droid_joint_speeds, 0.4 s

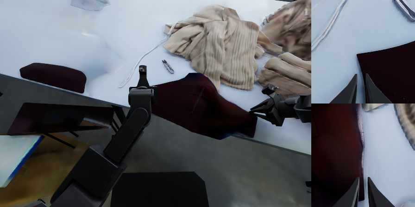R joints -5 62 24 -88 -47 38 33, 469 -368 21, 37 43 -83, 76 -65 0, 14. L joints 12 -2 -34 95 -1 34 -66, 559 64 27, 65 0 -76, 0 -100 0, 14. Torso joints 60. Base. Camera 220 27 507, 51 -1 -86, -2 -100 0

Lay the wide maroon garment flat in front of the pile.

[0.01, 0.00, -0.01, -0.01, 0.00, -0.01, -0.02, 0.64, 0.00, -0.02, 0.00, 0.00, 0.01, 0.00, 0.00, 0.64, 0.000, 0.000, 0.000, 0.000]
